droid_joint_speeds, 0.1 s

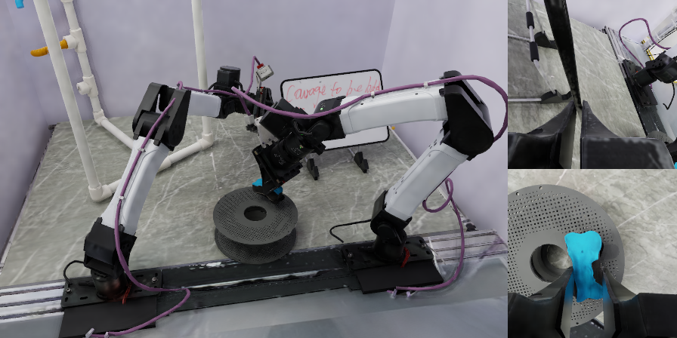R joints 62 69 47 -32 13 20, 159 -61 119, 47 40 -79, 61 -79 -3, 28. L joints -33 144 114 13 74 -19, 388 -146 148, -31 -95 -7, -80 22 56, 7. Camera -601 100 752, 79 -13 -60, -16 -99 0

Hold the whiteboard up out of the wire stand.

[0.01, 0.02, -0.10, 0.13, 0.00, 0.00, 1.00, -0.02, -0.01, -0.25, 0.31, -0.02, -0.07, 1.00]
